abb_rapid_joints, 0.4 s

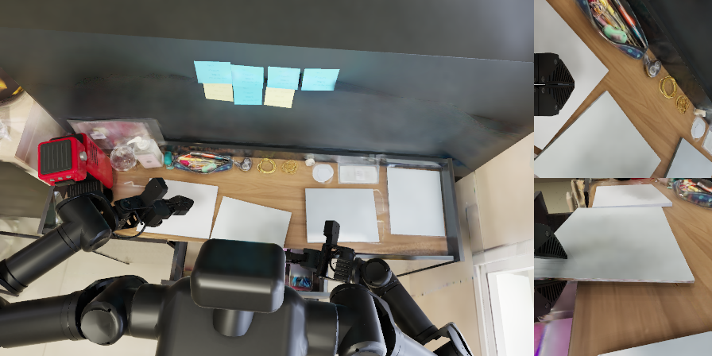R joints 34 -51 5 -126 -110 43 -14, 191 -81 8, 12 79 -60, -10 -59 -80, 23. L joints 59 75 41 -144 60 43 -8, 318 205 100, 39 -47 -79, -77 -64 0, 0. Camera 19 -48 1214, 34 1 -94, 8 -100 2
T_ROB_R: MoveAbsJ [34.2,-51.4,5.4,-125.9,-109.5,42.8,-13.8], vmax, fine, tool0;
T_ROB_R: g_MoveTo 23.4;
T_ROB_L: MoveAbsJ [59.0,75.2,40.5,-143.8,60.5,43.2,-8.3], vmax, fine, tool0;
T_ROB_L: g_MoveTo 0.0;

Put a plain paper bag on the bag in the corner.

T_ROB_R: MoveAbsJ [36.8,-52.1,2.3,-125.1,-108.4,43.8,-4.6], vmax, fine, tool0;
T_ROB_R: g_MoveTo 0.0;
